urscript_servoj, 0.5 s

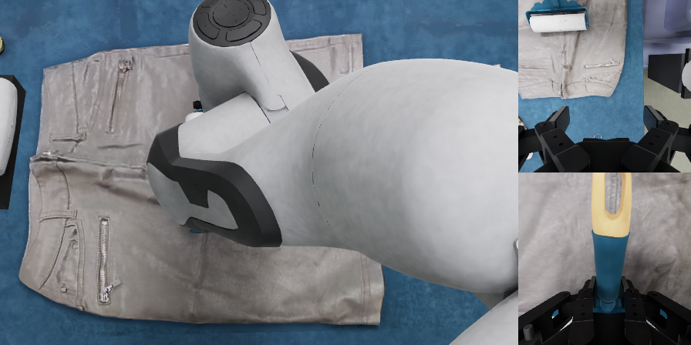R joints 36 21 -6 -129 2 148 71, 462 10 64, -3 -3 -100, -100 -5 3, 25. L joints 0 -42 0 -154 -1 112 46, 327 246 315, 0 -1 -100, -100 2 0, 85. Camera 152 0 869, 34 0 -94, -1 -100 0
servoj([0.6307, 0.3593, -0.1061, -2.2556, 0.0353, 2.5753, 1.2373]) # right
rq_move(180) # right
servoj([-0.0032, -0.7270, -0.0049, -2.6811, -0.0111, 1.9551, 0.7986]) # left
rq_move(0) # left

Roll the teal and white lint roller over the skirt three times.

servoj([0.6365, 0.3555, -0.1176, -2.2495, 0.0261, 2.5846, 1.2561]) # right
rq_move(255) # right
